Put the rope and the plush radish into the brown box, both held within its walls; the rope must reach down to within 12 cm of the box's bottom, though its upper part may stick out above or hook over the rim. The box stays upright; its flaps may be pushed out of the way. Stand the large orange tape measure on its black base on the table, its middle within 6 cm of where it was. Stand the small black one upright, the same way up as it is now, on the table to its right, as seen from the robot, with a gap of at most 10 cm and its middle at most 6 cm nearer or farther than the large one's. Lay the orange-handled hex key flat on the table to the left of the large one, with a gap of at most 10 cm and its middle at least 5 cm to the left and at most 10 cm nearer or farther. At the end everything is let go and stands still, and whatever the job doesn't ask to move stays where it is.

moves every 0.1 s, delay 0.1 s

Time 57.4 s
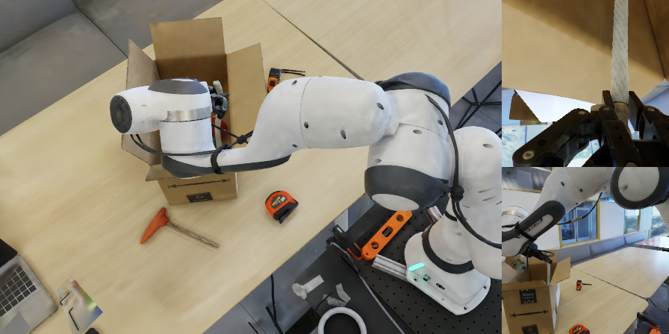C564 R482724412546566559427491567017e560649334

R495516493
R495516493
R495516493499502501539
R495516493499502501539
R495516492499502501539
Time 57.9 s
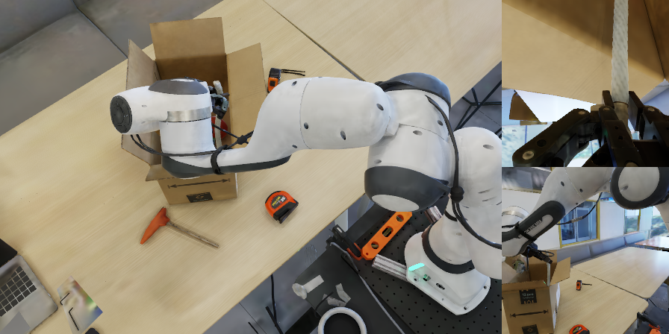C564 R481725411546566559426491567025e559649334

R496512493499502500530
R493499489500501500521
R488486485500501500512
R484475479498501504500
R484468475496502507500
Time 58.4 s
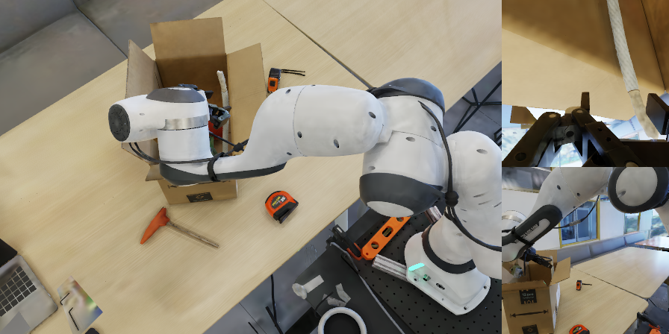C564 R479727408545567558427491567056e558650333

R492463469491503511500
R502460464487504514500
R516461463483504516500
R527464463481503518500
R540474468479503518500
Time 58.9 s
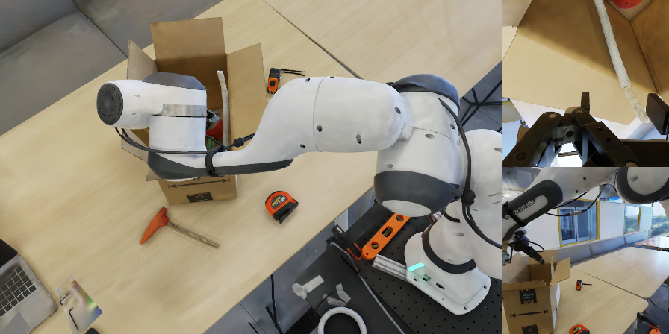C564 R475716397533582547431487571056e566644332

R548482472478503518500
R555491480478503519500
R558496486478502519500
R559502496480502519500
R559506504481501519500
